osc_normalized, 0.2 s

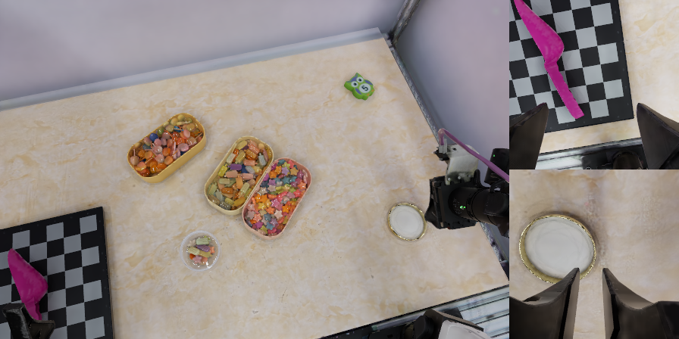R 226 -425 59, 40 -3 -92, -7 -100 0, 22. L 200 349 197, 62 -11 -78, -16 -99 1, 85. Camera 152 0 740, 36 -10 -93, -24 -97 1

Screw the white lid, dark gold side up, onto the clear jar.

[-0.003, 0.000, -0.073, -0.001, -0.002, 0.000, 0.51, 0.000, 0.000, 0.000, 0.000, 0.000, 0.000, -1.00]
